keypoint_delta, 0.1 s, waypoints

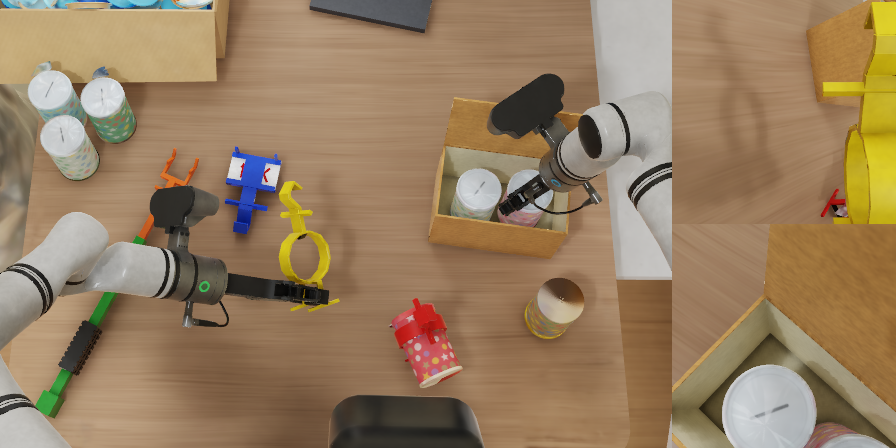R 259 1229 481, -11 98 16, 82 0 57, 57. L -37 1203 331, 78 63 5, 62 -75 -22, 40. Camera 1324, 0 94 34, 100 0 0

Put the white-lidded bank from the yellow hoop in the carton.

R500511498515501508486501489 L500500500474530510524469492
